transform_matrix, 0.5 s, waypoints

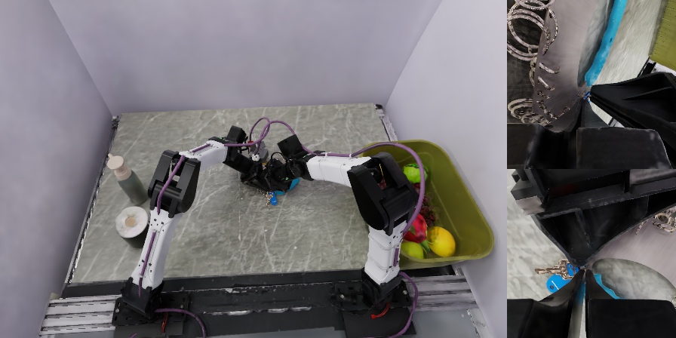R 362 -61 34, 25 57 -79, 91 -42 -1, 3. L 370 -41 25, -18 -79 -59, -17 -57 81, 2. Camera -141 19 881, 57 -2 -82, -6 -100 -2
right matrix: 0.337 0.907 0.251 0.362 0.710 -0.420 0.566 -0.061 0.619 -0.012 -0.785 0.034; gripper: 0.003
left matrix: 0.970 -0.166 -0.177 0.370 -0.241 -0.568 -0.787 -0.041 0.030 0.806 -0.591 0.025; gripper: 0.002

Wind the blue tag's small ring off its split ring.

right matrix: 0.271 0.911 0.311 0.354 0.554 -0.412 0.723 -0.068 0.787 -0.024 -0.617 0.033; gripper: 0.000
left matrix: 0.959 -0.237 -0.154 0.366 -0.278 -0.688 -0.670 -0.045 0.053 0.686 -0.726 0.032; gripper: 0.000
